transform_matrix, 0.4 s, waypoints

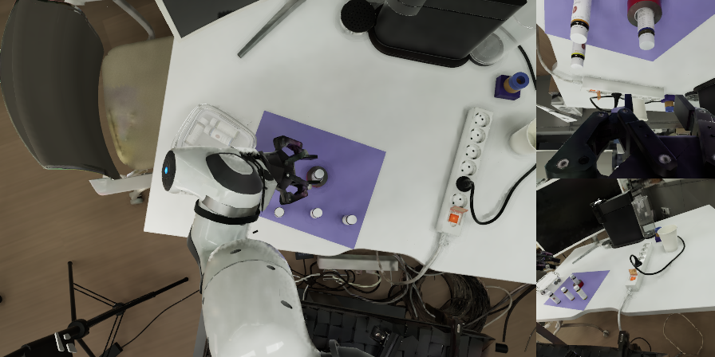R 460 126 171, 21 -74 -64, 96 27 0, 51. Camera 328 192 1159, 10 3 -99, 17 -99 -1
matrix: -0.169 0.963 0.208 0.460 0.616 0.268 -0.741 0.126 -0.769 0.003 -0.639 0.171; gripper: 0.051

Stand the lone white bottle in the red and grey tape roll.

done
